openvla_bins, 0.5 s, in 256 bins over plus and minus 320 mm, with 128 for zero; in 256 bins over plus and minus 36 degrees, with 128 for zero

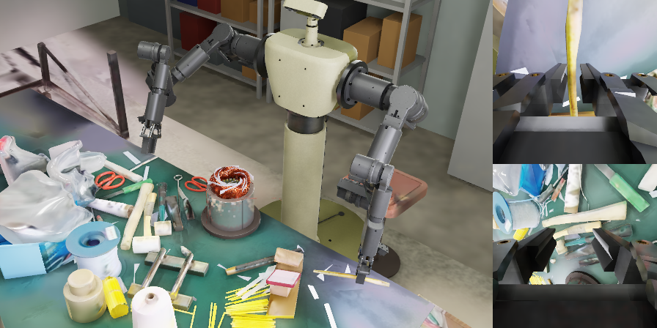R -343 -47 1944, -19 98 9, 20 -5 98, 46. L 328 321 1604, -10 86 50, -17 48 -86, 16. Camera 1265, 0 -83 -56

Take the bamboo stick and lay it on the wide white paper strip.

128 128 117 113 155 144 151 128 121 119 121 127 139 32
